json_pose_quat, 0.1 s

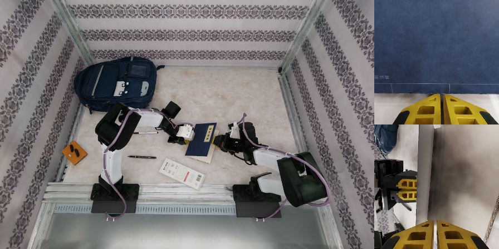R 218 -125 67, 36 78 -52, -8 -53 -85, 0. L 246 -3 13, -20 -64 -74, -95 30 -1, 0. Camera -193 -9 954, 49 1 -87, 1 -100 0
{"right": {"position": [0.218, -0.125, 0.067], "rotation": [0.470, -0.863, 0.121, -0.140], "gripper": 0.000}, "left": {"position": [0.246, -0.003, 0.013], "rotation": [0.287, 0.551, -0.754, 0.213], "gripper": 0.000}}

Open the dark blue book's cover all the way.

{"right": {"position": [0.218, -0.127, 0.065], "rotation": [0.464, -0.866, 0.124, -0.138]}, "left": {"position": [0.244, -0.002, 0.010], "rotation": [0.287, 0.552, -0.755, 0.207]}}
